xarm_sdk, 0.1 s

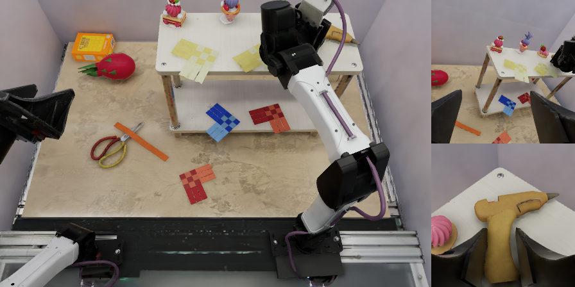R 429 -320 373, 63 -76 -18, -77 -64 1, 38. L 176 222 521, 93 -36 9, -37 -86 34, 86. Camera -159 -32 956, 46 -4 -89, -6 -100 1
right.set_servo_cartesian([428.7, -319.7, 372.6, 177.9, -79.7, -48.0])
right.set_gripper_position(371)
left.set_servo_cartesian([176.0, 222.4, 521.5, 74.4, -69.4, 83.2])
left.set_gripper_position(850)

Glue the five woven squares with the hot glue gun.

right.set_servo_cartesian([422.3, -320.6, 377.1, 180.0, -80.1, -50.1])
right.set_gripper_position(550)
left.set_servo_cartesian([176.0, 222.4, 521.5, 74.3, -69.4, 83.3])
